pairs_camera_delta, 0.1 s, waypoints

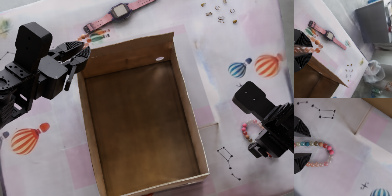R 264 103 945, -6 23 97, 69 -70 21, 30. L -137 -98 848, 48 -44 75, 80 57 -18, 10. Camera 966, 0 -30 -96

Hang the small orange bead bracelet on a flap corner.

R: position x=+1 y=+1 z=-1 rotation rx=-0.3 ry=-0.2 rz=+0.6 grip=-1 | L: position x=+1 y=+1 z=+1 grip=-5
